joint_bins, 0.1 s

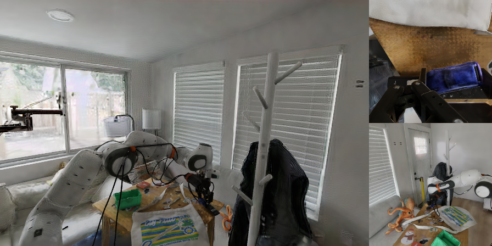R joints -13 34 3 -81 -2 115 6, 705 -143 32, 0 0 -100, 28 96 0, 71. Camera -71 -740 629, 70 70 -14, 71 -71 4

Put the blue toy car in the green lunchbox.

128 126 128 133 128 121 128 90
